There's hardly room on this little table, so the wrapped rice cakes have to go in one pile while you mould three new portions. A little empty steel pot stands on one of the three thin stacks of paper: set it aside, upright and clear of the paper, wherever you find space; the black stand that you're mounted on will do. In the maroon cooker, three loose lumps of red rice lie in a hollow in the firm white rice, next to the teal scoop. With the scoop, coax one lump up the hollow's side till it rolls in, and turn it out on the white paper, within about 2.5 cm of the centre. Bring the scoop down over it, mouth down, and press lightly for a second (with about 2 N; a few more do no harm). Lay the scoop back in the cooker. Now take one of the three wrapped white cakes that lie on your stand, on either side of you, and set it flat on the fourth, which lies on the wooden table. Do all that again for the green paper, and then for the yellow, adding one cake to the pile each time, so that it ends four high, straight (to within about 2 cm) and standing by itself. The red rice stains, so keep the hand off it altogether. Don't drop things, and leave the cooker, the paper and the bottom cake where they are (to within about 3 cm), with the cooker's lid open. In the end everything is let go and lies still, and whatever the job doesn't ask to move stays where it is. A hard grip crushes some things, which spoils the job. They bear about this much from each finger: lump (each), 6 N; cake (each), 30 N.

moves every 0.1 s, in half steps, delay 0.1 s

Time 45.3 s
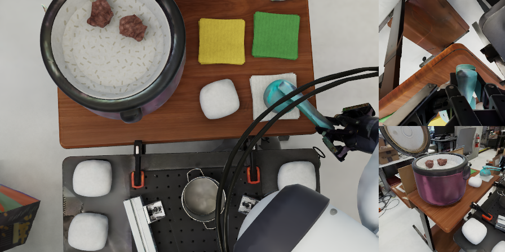C586 R580741269454586520443488419025e538596219

R500504508527474492490
R498504504521482497490
R494502500516490499490
R494502497510494502490
R495502494508498503490
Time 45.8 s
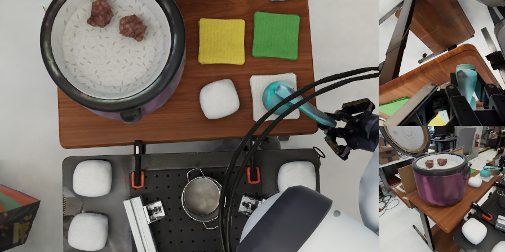C586 R581741271455587523452498412025e539596219

R493502495508498503490
R493502495507498502490
R493500493506500503490
R493500493
R495498494
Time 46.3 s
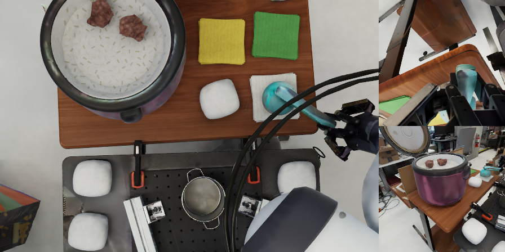C586 R581741270455586525452500412025e540596219

R494498497
R494498500
R496498501
hold
hold
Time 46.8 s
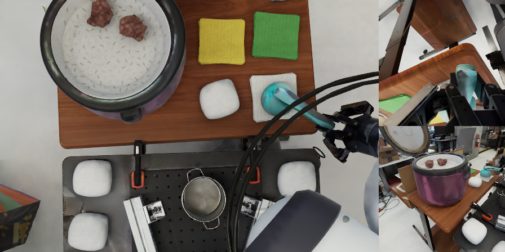C586 R580741270454585526452501412025e541596218

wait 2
R501514499503500506490
R503530500505500512490
R501536499505500512490
R506542497505498512490
R508540500502498509490
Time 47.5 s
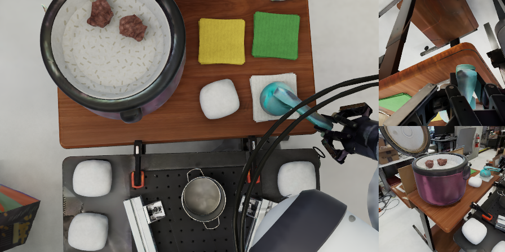C586 R580743269452583529451502413025e542597218

R507538505500496506490e533532516
R507534505497496500490e525524513
R507530505494496497490
R511528501492494494490
R510526499492494494490
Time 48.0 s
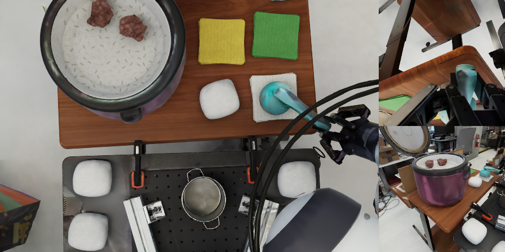C586 R580745270450581531450502413025e545598218

R510526499490496492490
R510524496490496492490
R509524495490496492490e510508502
R507522496490496492490e510506502
R506518497492498494490
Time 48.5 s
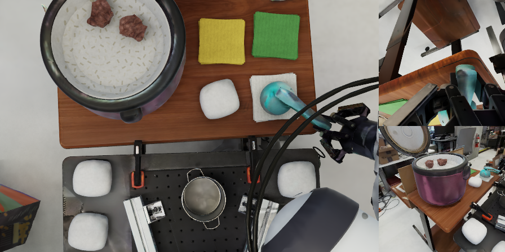C586 R580746270453584527452502412025e545598218

R503510497494500497490
R503506497
R503504497497502497490
hold
R503500500497500494490
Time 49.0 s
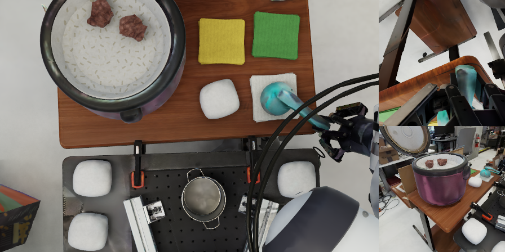C586 R581748270455586525452500412025e546599219

Re505490488
R500496500497500494490e505490485
R497494500
R499490499
R496470498
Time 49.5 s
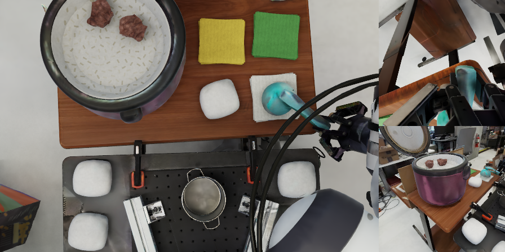C586 R581749270457587523453500412025e546598218

R496450498
R494430500
R493414498
R488384495
R483358491
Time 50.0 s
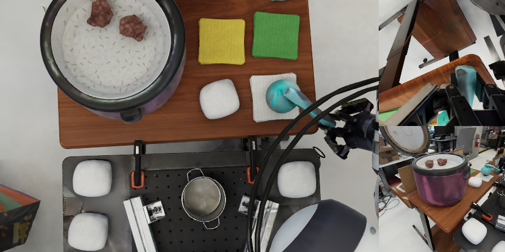C586 R584742271459589522453500412025e544594213

R477336489504502504490
R472326490504502507490
R467368487504500507490
R464414487504500507490
R464458484501500507490
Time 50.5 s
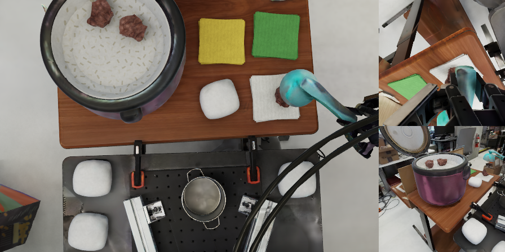C586 R585719272460589524452502412025e539585202

R467484484500500506490
R471490489500498506490
R474488492
R479486495
R487484498
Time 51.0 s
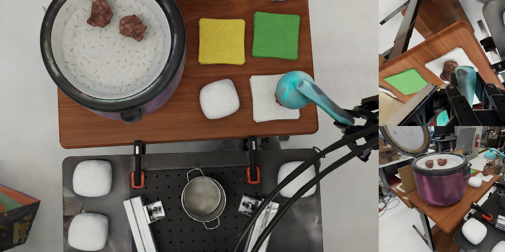C586 R582718270458588523453500412025e537583199

R493486498
R497492500
hold
hold
R501504501
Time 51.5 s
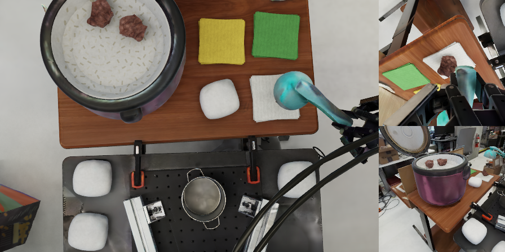C586 R581716270458587523453501412025e536581196

R503504503
R503504503
R503504503
R503504503
R503504503
R503504503
R503504503
R503456503
R503410503
R497364503500502500490
R490334498499504499490
R462352491496510498490
R437384484493516495490
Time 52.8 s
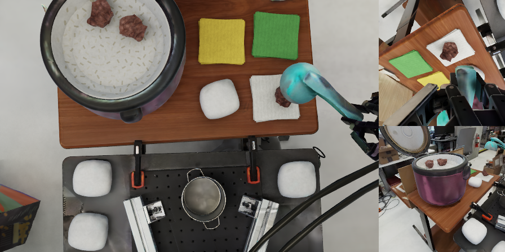C586 R580698272458587524451501413025e532578188

R416420479492518494490
R399454475489520494490
R397476475489522491490
R398486476489524488490
R426492481492520488490
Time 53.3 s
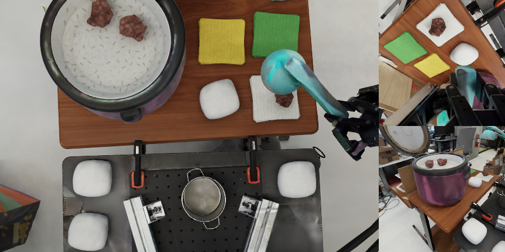C586 R564688270461589523442496419025e524574171

R429490481494520487490
R427490482494522487490
R417490483492524485490
R434490487496518487490
R431488486496518487490
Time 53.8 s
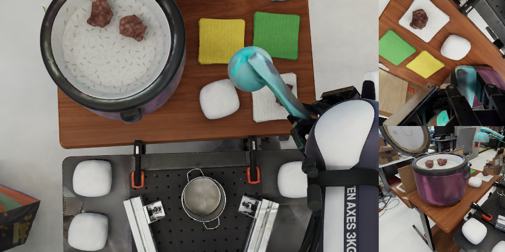C586 R548687269467592522433493426025e518574161

R430488485496520487490
R420488486495524486490
R438490488496520487490
R437490490495520486490
R434488489495520486490
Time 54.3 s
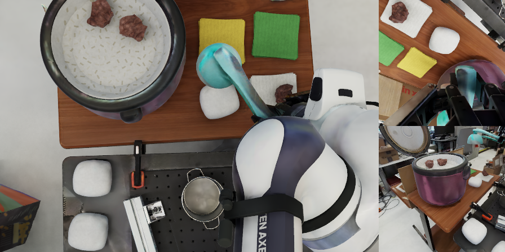C586 R534686267472594521425492434025e512575153

R424488493495522486490e473514446
R441490494498518486490e480512454
R438490494498520486490
R434490495496522487490
R424490496496524487490
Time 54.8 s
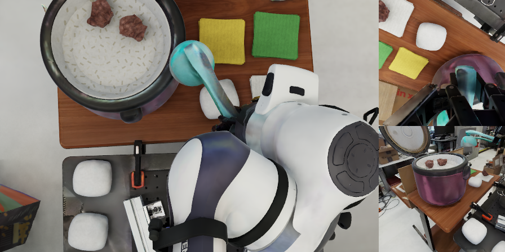C586 R519685267478596519418492444025e508576147

R442490498499518487490
R439490501499518487490
R436490501498520489490
R423490502496522487490
R439490504498518489490
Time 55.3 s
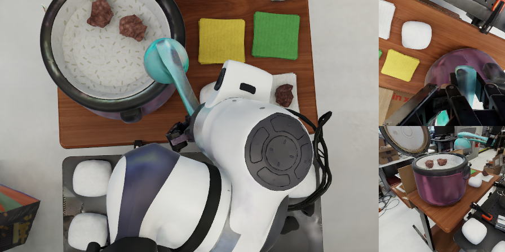C586 R505685266484597516412493453025e504577145

R434486508498518489490
R430484512498520489490
R419484514496522490490
R434486511498516491490
R430486512495516491490
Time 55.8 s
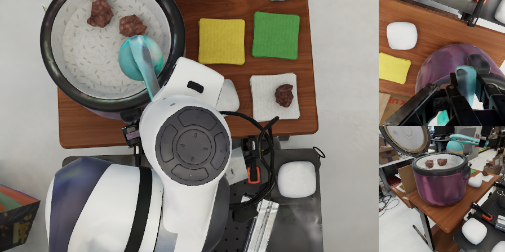C586 R491684266490598516407496464025e501578144

R426488513492518491490
R413488514489520491490
R430492515492516491490
R431506516490516492490
R434520519490518492490
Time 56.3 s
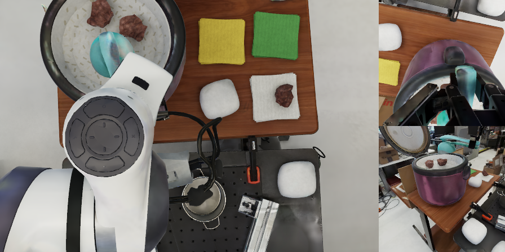C586 R476683266494599514404498473025e499578147

R438524518490516492490
R455540519493512493490
R473546521496508496490
R489546523500506497490
R497542524
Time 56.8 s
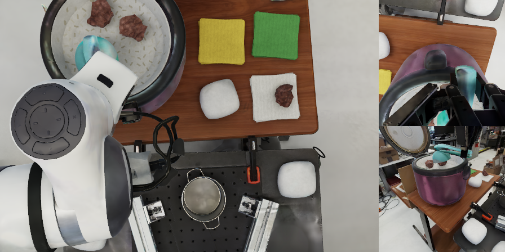C586 R468690266497600509402499480025e498576154

R500538521
R503534519
R503524516
R504520513
R504518513
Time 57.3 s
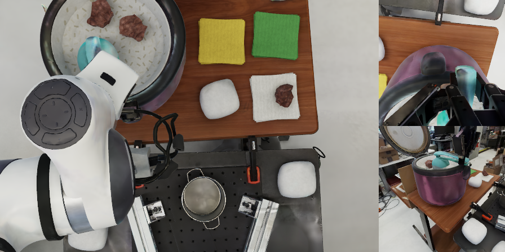C586 R467695267497600508402498481025e498575160

R504518513e506496524
R506520513e507496526
R504522513
R502518511
R501512510
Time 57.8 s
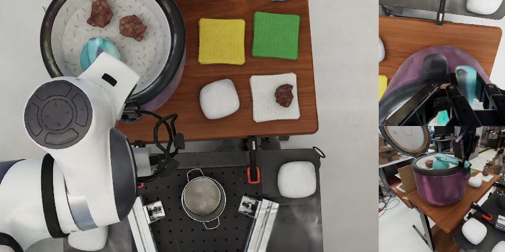C586 R468698267497600508402499481025e499575162

R501506510
R501504510
R501504510
R501504507501500499523
R498504504501500499523
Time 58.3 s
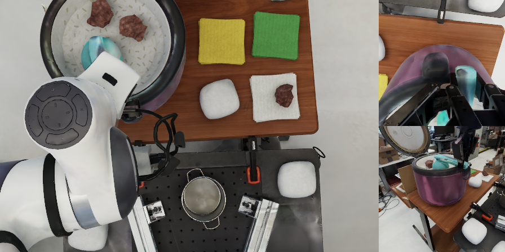C586 R468699268498599510402500481025e499575164

R499504501500500500523
R497504500500500500516
R499500499500500500506
hold
hold
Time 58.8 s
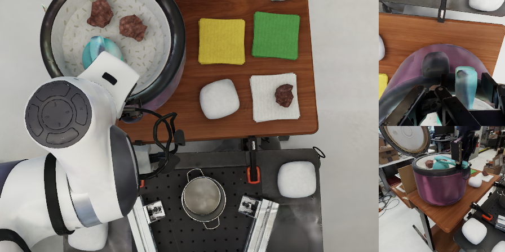C586 R468700269498599510402500481047e500575163

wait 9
R505472476
R511446455
R533438441497500500539
R559438437496498498539
R570450443496498498537
R583468452494498500528
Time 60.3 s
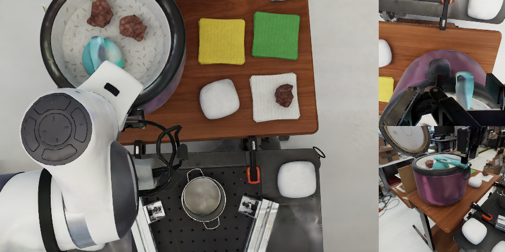C586 R473691262500600509402501483068e499576152

R590484459493498501519
R595494463491498502509
R575500470491498502500
R577502471491498502500
R582502475490498501500
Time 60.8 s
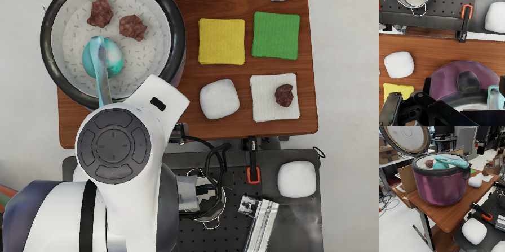C586 R488689257500600506401501484087e499579142

R596502472489498499500
R585500478490498498500
R588506478490498498500
R589510476490498498500
R599516473489498499500
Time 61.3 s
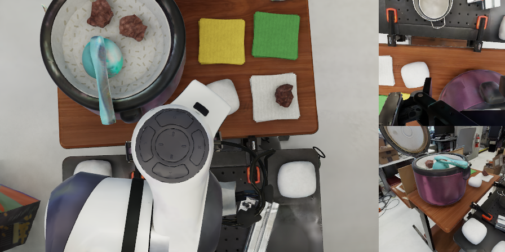C586 R502690253500600501401500486087e499579141

R583514476489498499500
R583520476489498499500
R583528476489498499500
R592536474489498499500
R576532480490498501500
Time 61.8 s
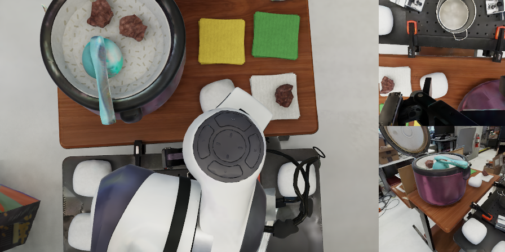C586 R517693249501600497401501487087e499579143

R577540484490498501500
R578546489490496501500
R588556488490496501500
R573550491493496501500
R573556491491498502500
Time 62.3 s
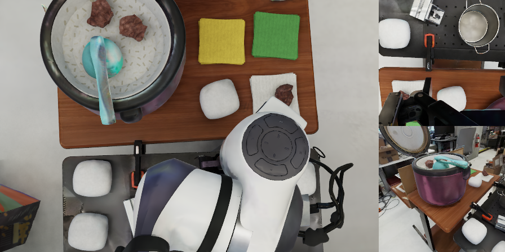C586 R530699245502600492401501488087e500577149

R576560491493498501500
R581566489491498502500
R570558491494498503500
R570564491493498504500
R571568490493496504500
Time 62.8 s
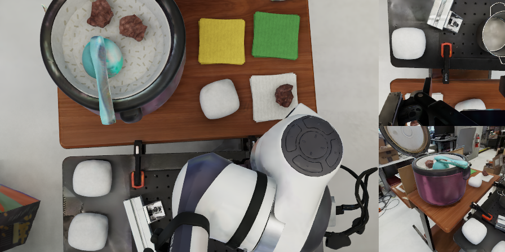C586 R541708243502599488401501490087e504574160

R578574489491496502500
R566562492493498504500
R567566494493498504500
R571566495493498504500
R580572496491498502500
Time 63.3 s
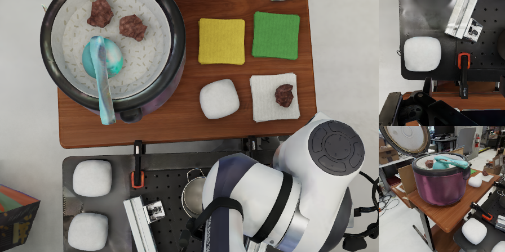C586 R552718240503599485400502490087e512573171

R568564498493498504500
R567570499493500504500
R564574499494500503500
R564576499494500503500
R555570499496502504500
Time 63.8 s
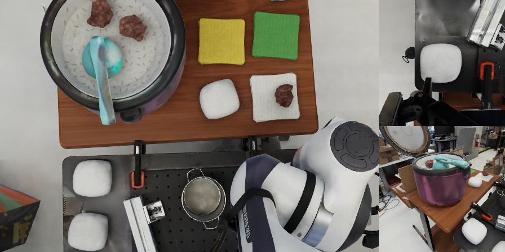C586 R563727238504598481401502489087e523575182

R541568501496502504500
R530562503
R522558504
R517552504
R517544504
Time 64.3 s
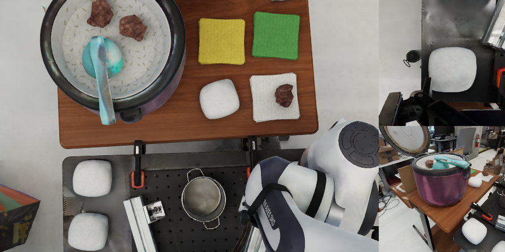C586 R567736237503598480400501490087e531578189

R515540502
R517538501
R517536501
R516536499
R514532501
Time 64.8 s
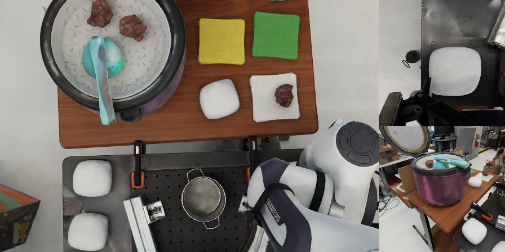C586 R567740238503598480400501490087e535580193

R511526501
R511522501
R511518501
R511516501
R513516499
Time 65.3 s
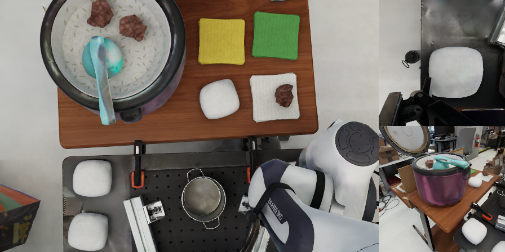C586 R568741238502598480400500490087e537581194

R510514499
R507512499
R504508502
hold
hold
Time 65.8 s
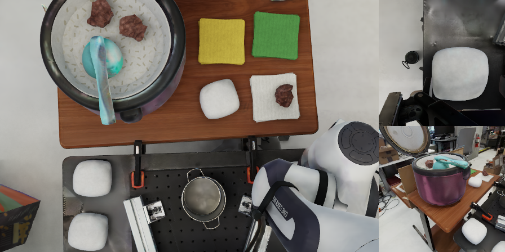C586 R569743238502598479400500490087e539582196

R500496500
R499496499
R499496499
R499496499
R499496499
R499496499
R499496499
R499496499
R499514499500502500500
R500530500500504500500
R500546500
R499560499
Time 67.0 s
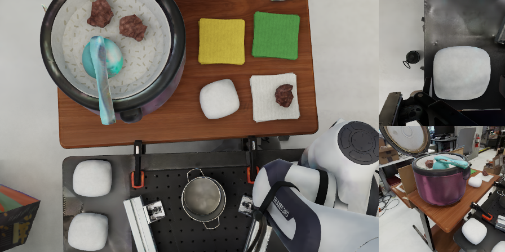C586 R569745238502598480400501491087e541583197

R499562499
R501560501
R503552506
R502544509
R502532509
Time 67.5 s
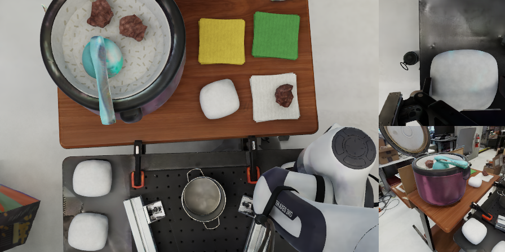C586 R569752237501598480400500492087e545587201

R501524507
R503516506499500499483
R503512503499500499483
R503512503499500499486
R503512503
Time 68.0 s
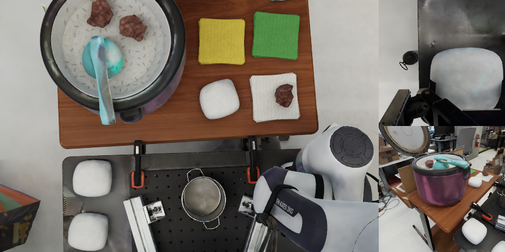C586 R569754238501598480400500492071e546588203

R501512501
R501512501
R501512501
R501512501
R499512501
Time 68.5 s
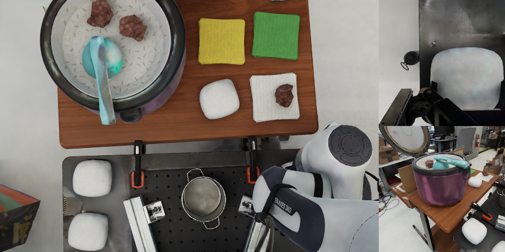C586 R569754238502598480400501492071e546588204

R499510501
R500510500
R500484500
R500458500
R500432500
R500406500
R500386494
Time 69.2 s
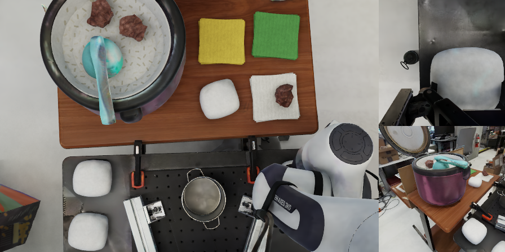C586 R569751240501598480400500493071e544587202

R499378487
R496402477
R492430473
R489456470
R487470471
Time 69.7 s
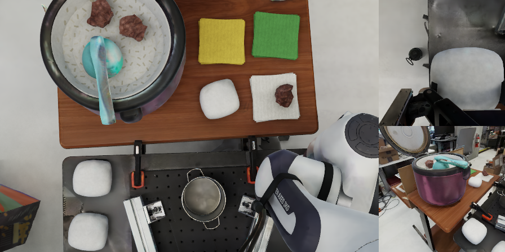C586 R571739241503598481400502493071e537581194

R489476472
R491476475
R494476481
R498478489
R499484496
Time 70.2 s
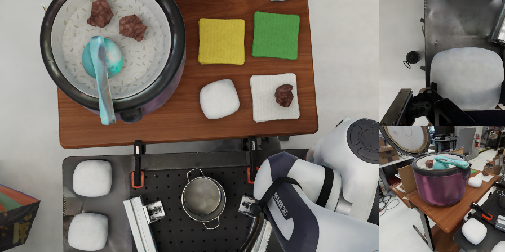C586 R569737238501598479400500493071e535579192

R500492500
hold
R500504503
R500506503
R501506504
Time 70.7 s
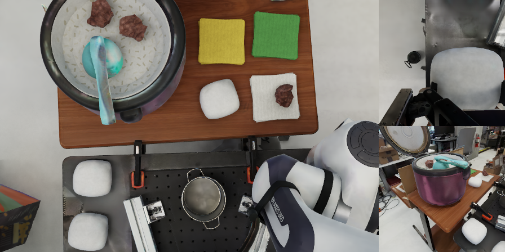C586 R569735237502598479400500492071e533578190

R501506504
R501506504
R501506504
R501506504
R501506504
R501506504
R503504506
R504502504
R504500504
R503500503
